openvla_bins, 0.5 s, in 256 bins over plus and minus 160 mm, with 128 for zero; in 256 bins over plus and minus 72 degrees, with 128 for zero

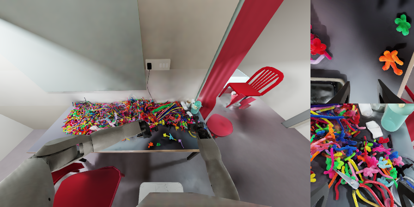R 363 200 834, 9 -12 99, 99 -10 -11, 89. L -60 300 818, 19 64 75, 24 71 -67, 34. Base. Camera 899, -1 -69 -73

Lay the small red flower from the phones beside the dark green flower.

128 128 128 128 128 128 253 44 77 157 128 121 118 97 128 128 128
